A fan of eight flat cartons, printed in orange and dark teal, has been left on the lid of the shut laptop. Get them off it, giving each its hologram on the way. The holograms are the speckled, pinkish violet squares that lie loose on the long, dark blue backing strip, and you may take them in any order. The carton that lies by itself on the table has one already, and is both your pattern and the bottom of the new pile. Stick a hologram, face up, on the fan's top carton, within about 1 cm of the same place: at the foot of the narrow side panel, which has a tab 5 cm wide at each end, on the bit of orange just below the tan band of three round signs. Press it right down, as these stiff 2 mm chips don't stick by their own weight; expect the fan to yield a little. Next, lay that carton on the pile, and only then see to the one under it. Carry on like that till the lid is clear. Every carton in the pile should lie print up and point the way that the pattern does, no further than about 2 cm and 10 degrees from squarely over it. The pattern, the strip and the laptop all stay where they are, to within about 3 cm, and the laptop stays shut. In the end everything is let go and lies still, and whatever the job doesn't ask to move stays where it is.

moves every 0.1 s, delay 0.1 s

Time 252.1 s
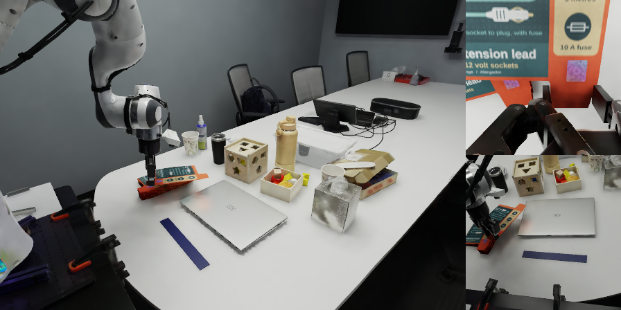C526 R422629468493599488537491407049e424476400

R475523534500476498490
R483527533501485499490
R492528529502492499490
R499527526503495499490
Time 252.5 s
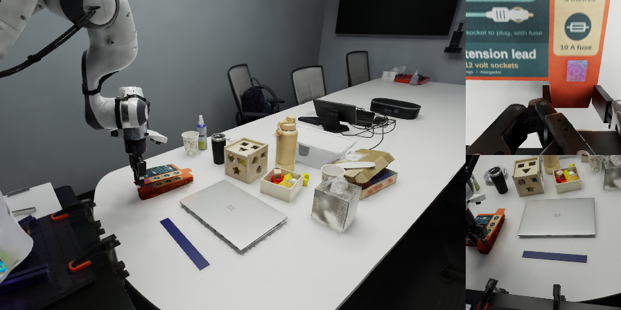C526 R410633473497599484557488419049e420479407

R503524522503497499490
R505521521503498498490
R505517520503499498490
R505515520504499498490
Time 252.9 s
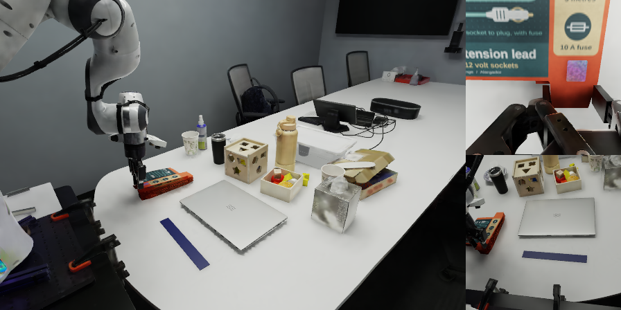C526 R409638474497598483559488420049e421483410

R505512519504499498490
R506511519504499498490
R506510518504499498490
R506509518504499498490
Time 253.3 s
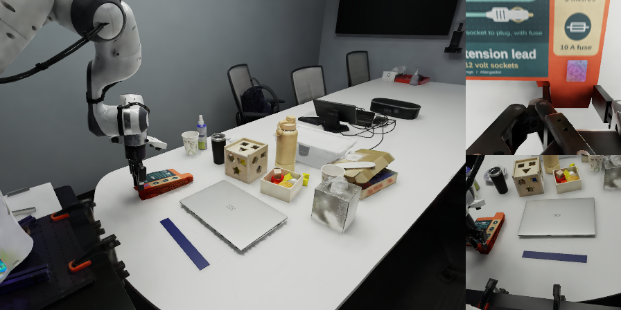C526 R409639475497598483559488421049e421485411

R505509518504499498490
R505508518504499498490
R505508518504499498490
R504507516504500498490
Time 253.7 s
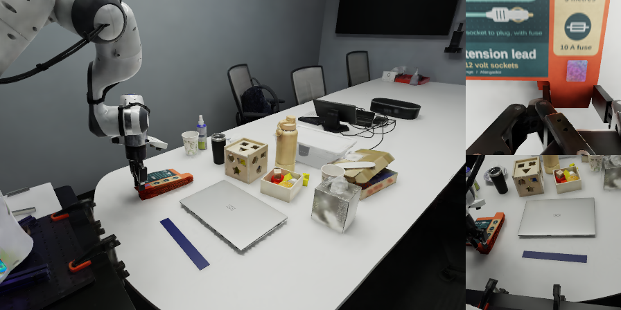C526 R409640476498599483560488421049e421486412

R502506512503501499490
R500504506
R500501503
hold
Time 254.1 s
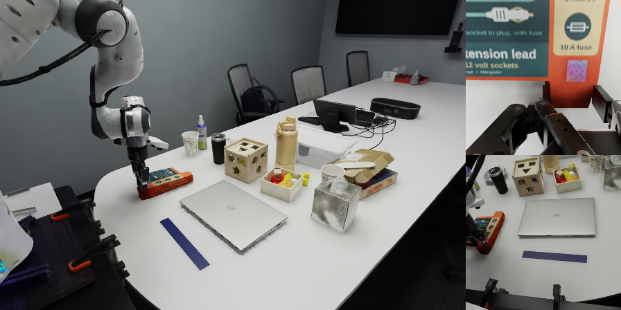C526 R410642479499599486560489421049e421488413

R500498499
R500498498
R500498498
R500498498
R500498498
R500498498
R500498498
R500498498
R500498498
R500498498
R500498498
R500498498
R500498498
R500498498
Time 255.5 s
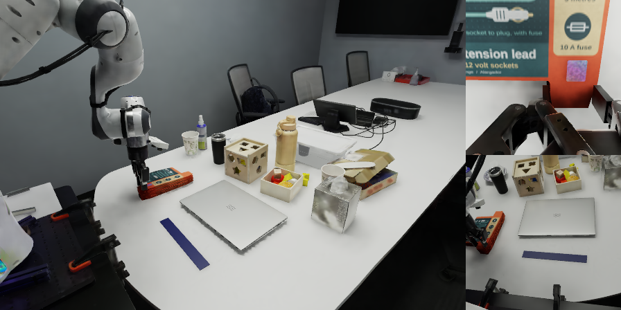C526 R410642480499599486560490420049e421488413

hold
hold
hold
hold
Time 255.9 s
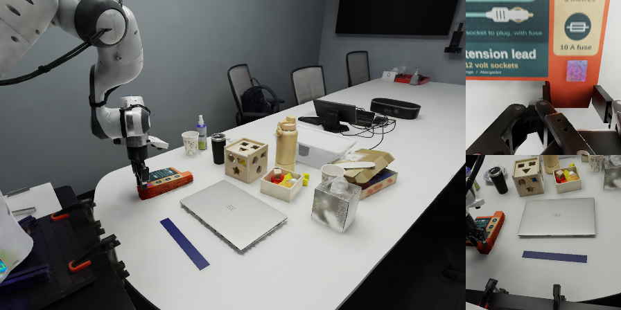C526 R410641479499599486560489421049e421488413

R500501501500500500516
R499501501500500500516
R499501501500500500515
R499501501500500500506
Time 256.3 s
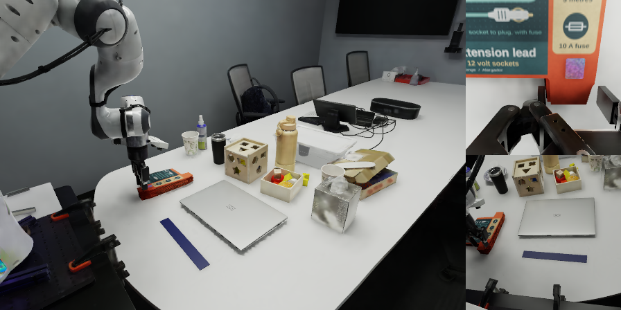C526 R410641479499599486560489421061e421487413

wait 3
R499492501
R499484501502500500500
R499467501503500500524
R499452499505500500524
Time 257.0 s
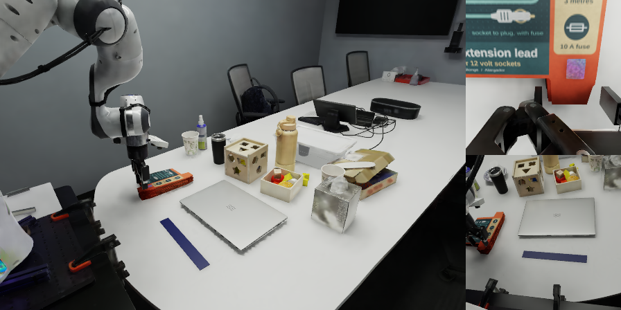C526 R410640480499599487560490421065e421486412

R500433497506501500521
R500419494507501500511
R500417491506501500500
R500421489506499500500
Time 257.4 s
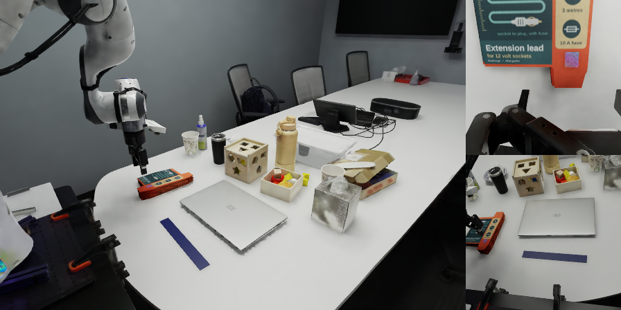C526 R410623483500600495558496419088e418475405

R500439488503498500500
R500455488
R499472489
R499482491
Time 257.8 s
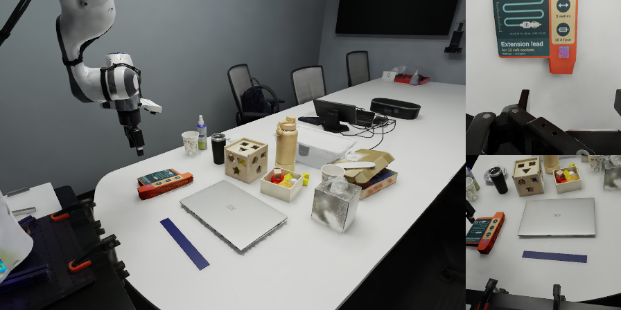C526 R410605482501600500558499418088e412462394

R499490493499498502500
R499493494499498502500
R499495495499498502500
R499496497499498502500
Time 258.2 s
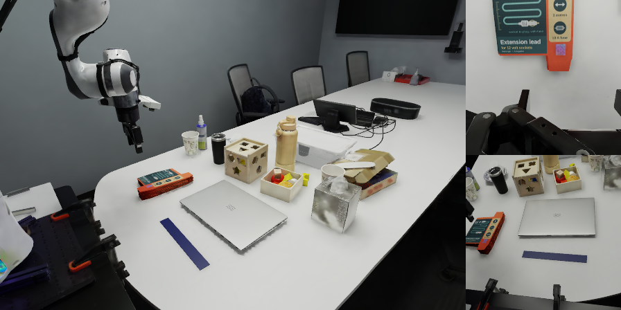C526 R410603480501600500558499418088e410460392

R499495498499498502500
R499495499499498502500
R500495499
R500497498
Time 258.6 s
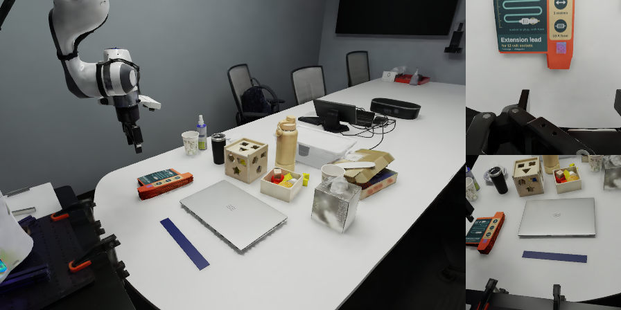C526 R410602480500600500558500419088e410460392

R500499498
R500500497
hold
hold
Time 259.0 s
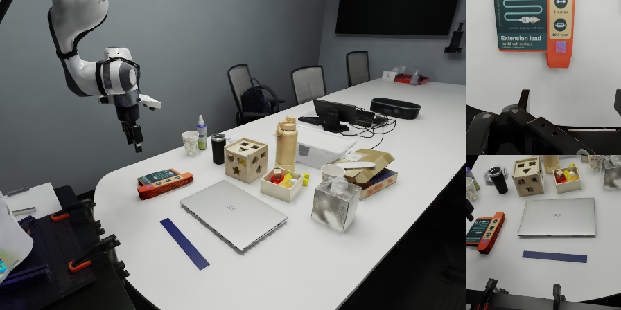C526 R410601480500600500559500420088e410459391

hold
hold
hold
hold
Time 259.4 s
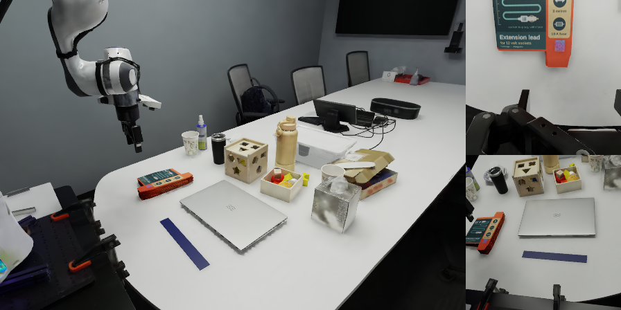C526 R410601479500600499559499420088e410459391

hold
hold
hold
hold
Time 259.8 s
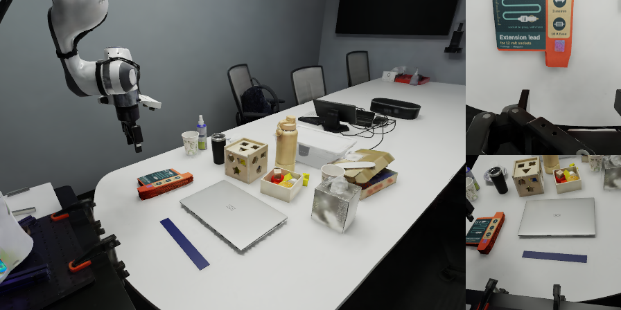C526 R410601479500600499559499420088e410459391

hold
hold
hold
hold
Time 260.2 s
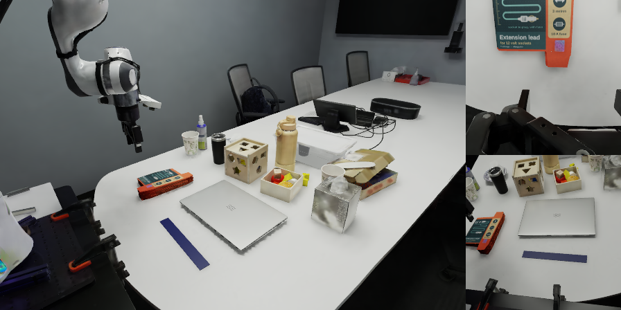C526 R410601479500600499559499420088e410459391

hold
